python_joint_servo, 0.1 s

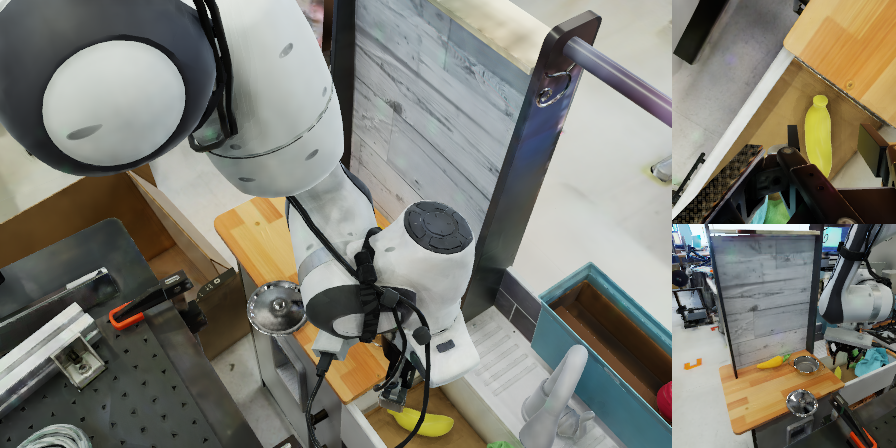R joints 2 55 -8 -111 21 163 29, 544 -75 33, -5 0 -100, 78 62 -4, 45. Camera 260 -361 884, 33 52 -78, 84 -54 0
arm.servo_j([0.038, 0.957, -0.132, -1.942, 0.368, 2.844, 0.511])
arm.gripper.move(0.045)

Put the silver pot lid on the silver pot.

arm.servo_j([0.306, 0.801, -0.209, -2.165, 0.445, 2.883, 0.809])
arm.gripper.move(0.041)
